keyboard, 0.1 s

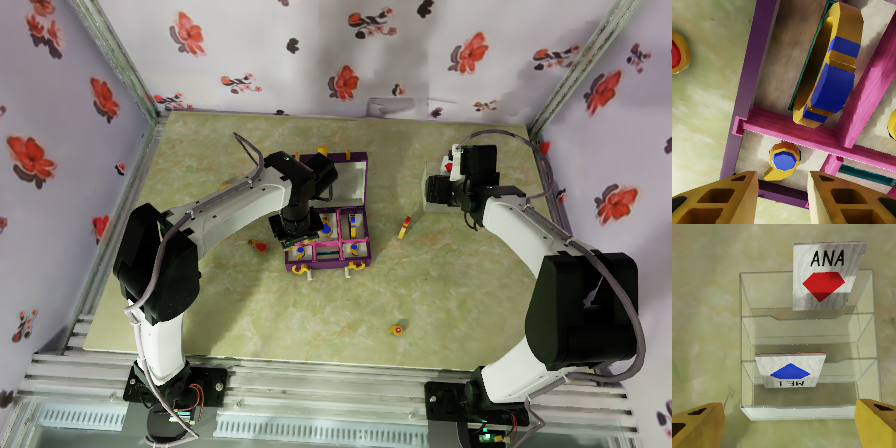R 277 685 462, 2 76 65, 100 0 -3, 64. L -76 707 328, -2 100 -4, 93 3 37, 25. Camera 784, 1 88 47, 100 -1 0

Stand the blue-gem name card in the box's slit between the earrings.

L> f1 x1
